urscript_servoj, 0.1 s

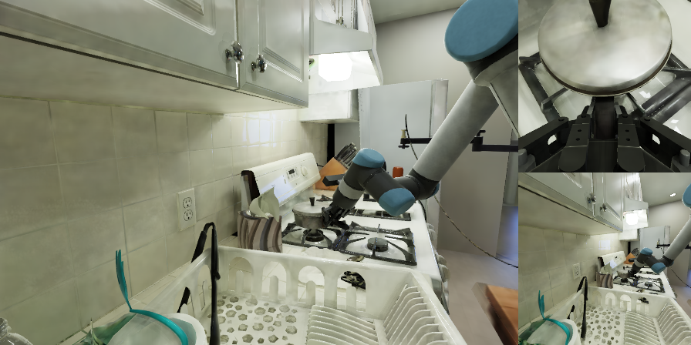R joints -232 -63 124 -185 -92 2, 471 -399 65, 32 -45 -83, -82 -57 0, 19. Camera 567 486 380, 17 -97 -15, -99 -17 -2
servoj([-4.0516, -1.0995, 2.1613, -3.2212, -1.5995, 0.0417])
rq_move(198)

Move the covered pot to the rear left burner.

servoj([-4.0515, -1.0900, 2.1619, -3.2306, -1.5998, 0.0424])
rq_move(255)
